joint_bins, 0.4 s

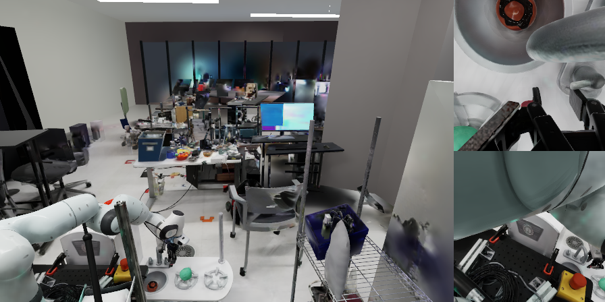R joints -26 91 -5 -51 16 131 26, 581 -303 -328, -9 19 -98, 90 43 0, 38. Camera -531 -693 799, 94 4 -34, 5 -100 0

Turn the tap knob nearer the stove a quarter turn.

128 128 128 128 128 128 128 110
